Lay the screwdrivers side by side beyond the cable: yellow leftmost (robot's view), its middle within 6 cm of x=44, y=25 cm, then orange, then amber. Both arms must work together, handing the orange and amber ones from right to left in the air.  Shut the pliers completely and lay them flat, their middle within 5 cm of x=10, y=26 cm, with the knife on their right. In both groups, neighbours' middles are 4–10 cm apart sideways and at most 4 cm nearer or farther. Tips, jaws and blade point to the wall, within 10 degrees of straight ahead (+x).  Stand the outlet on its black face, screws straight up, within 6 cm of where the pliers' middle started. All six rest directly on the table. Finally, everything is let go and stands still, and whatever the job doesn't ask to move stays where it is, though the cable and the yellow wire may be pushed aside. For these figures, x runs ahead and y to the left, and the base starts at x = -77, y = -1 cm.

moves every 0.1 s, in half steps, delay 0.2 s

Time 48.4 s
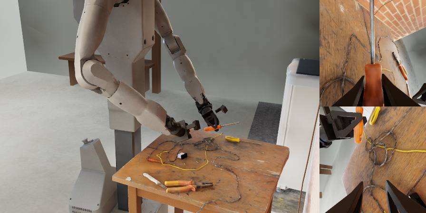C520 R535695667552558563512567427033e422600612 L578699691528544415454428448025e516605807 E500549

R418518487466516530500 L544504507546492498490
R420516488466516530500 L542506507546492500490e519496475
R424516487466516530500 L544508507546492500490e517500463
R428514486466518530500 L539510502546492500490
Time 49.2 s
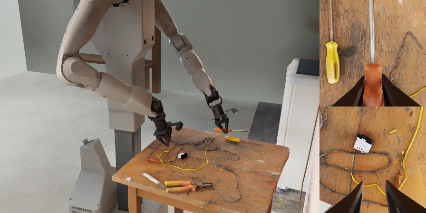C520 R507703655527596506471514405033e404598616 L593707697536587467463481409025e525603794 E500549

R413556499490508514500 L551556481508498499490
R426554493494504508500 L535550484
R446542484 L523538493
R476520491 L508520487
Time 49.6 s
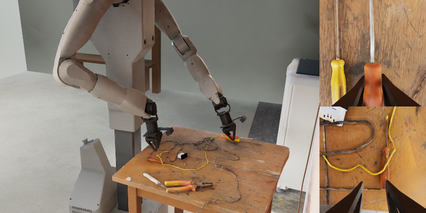C520 R489713654515599493464499407033e399600622 L603719696537591479465493407025e527603776 E500549

R497504497 L507514496
R503498501e493502511 L508504498
R503498503e493502511 L507496496
R501498504 L506494498
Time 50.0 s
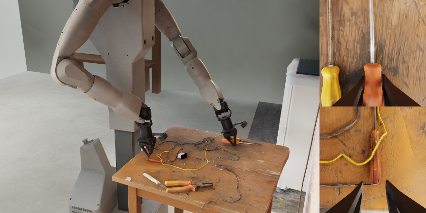C520 R489715651516598492464498407033e397600623 L603723697536591479465493407025e527604769 E500549

R494500513 L505492496
R497498505 L503494497
L502496499
hold
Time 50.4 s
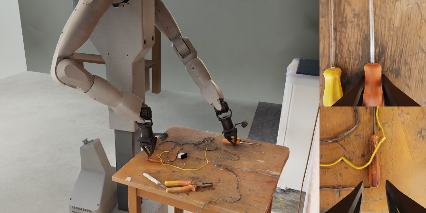C520 R488715652516598492464498407033e397600623 L604723697537591479465493406025e527603769 E500549

hold
hold
hold
hold
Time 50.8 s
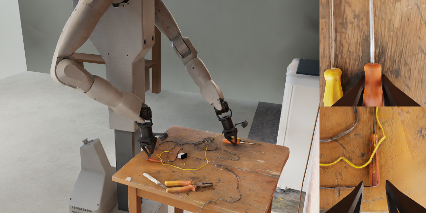C520 R488715652516598493464499407034e397600624 L604723697537591479465493406025e527603769 E500549

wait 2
R502504499500500500505
R504510499502500499505
R506510498
R504512494
R507512496
R507510496
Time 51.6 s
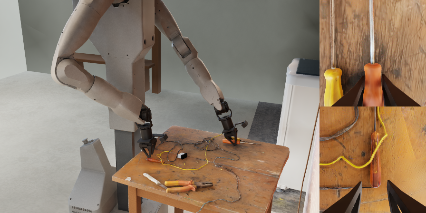C520 R488717652515599494464500407037e397600624 L604723697537591479465493406025e527603769 E500549

R504510499
R503512497
R503512497
R504512499e501506515
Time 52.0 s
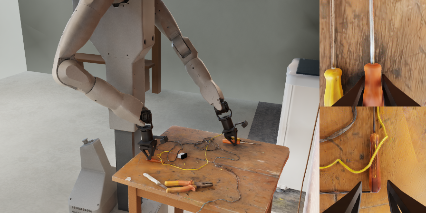C520 R488720652515599494464500407037e398602625 L604723697537591479465493406025e527603769 E500549

R504512499e501506516
R501508502
R498508501
R499508496
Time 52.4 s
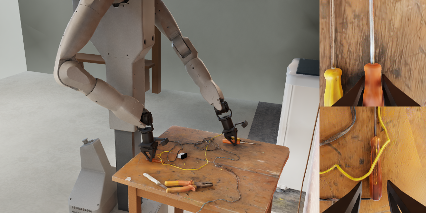C520 R489722652516598494464500407037e399603627 L604723697537591479465493406025e527603769 E500549

R501510496
R502508499
R502508499
R500500500 L500500500
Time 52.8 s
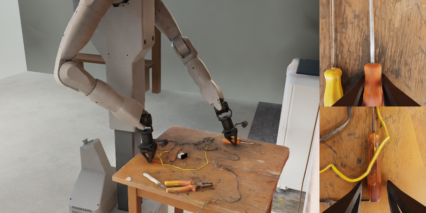C520 R488723651515599494464499407037e399603628 L604723697537591479465493406025e527603769 E500549

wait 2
R500500500
R499498498
R499496498
R501496497
R499494496
R499492496
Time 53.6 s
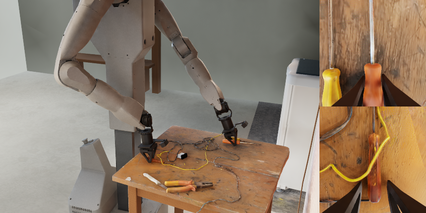C520 R489723652516599494464500407037e399603628 L604723696537591479465493407025e527603769 E500549

R499494496500500500462 L500498500500500500519
R496498495498500501462 L500498500500500500519
R498498492498500501477 L500498500500500500517
R498498492498500501482
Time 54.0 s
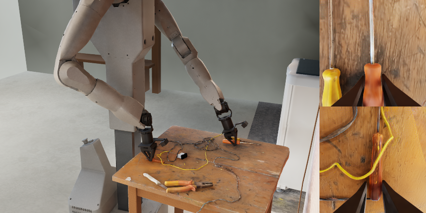C520 R489723653516599494464500407019e399603628 L604723696537590479465493407041e527603769 E500549

R499498492498500501482
R498498494498500501482
R499498496
R480488504502500508490 L496486501
